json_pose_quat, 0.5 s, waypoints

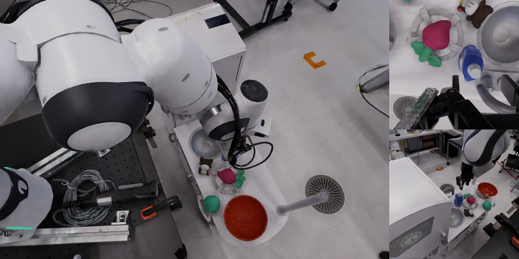R 620 28 198, -2 -1 -100, -16 99 0, 55. Camera 379 -239 1046, 14 39 -91, 94 -34 0
{"arm": {"position": [0.620, 0.028, 0.198], "rotation": [0.011, 0.078, -0.997, 0.002], "gripper": 0.055}}

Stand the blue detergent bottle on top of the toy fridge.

{"arm": {"position": [0.635, 0.034, 0.171], "rotation": [0.001, 0.083, -0.997, 0.001], "gripper": 0.056}}
